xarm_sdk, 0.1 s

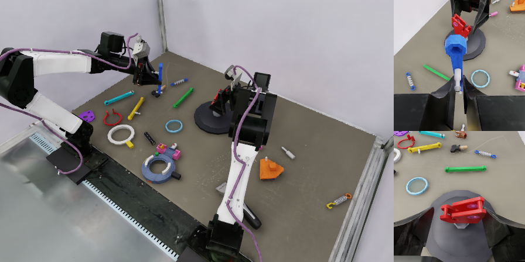R 453 17 104, -4 97 -24, 100 4 -1, 85. L 322 199 200, 60 -74 -31, -80 -59 -14, 11. Camera -230 -399 776, 54 42 -73, 60 -80 -1
right.set_servo_cartesian([452.8, 16.6, 103.8, -178.1, -76.3, 90.5])
right.set_gripper_position(830)
left.set_servo_cartesian([321.7, 198.8, 199.8, -155.8, -70.5, -76.6])
left.set_gripper_position(110)

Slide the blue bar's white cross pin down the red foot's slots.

right.set_servo_cartesian([457.4, 16.2, 99.9, -179.7, -75.2, 90.6])
right.set_gripper_position(835)
left.set_servo_cartesian([321.6, 198.7, 199.9, -155.8, -70.5, -76.7])
left.set_gripper_position(0)
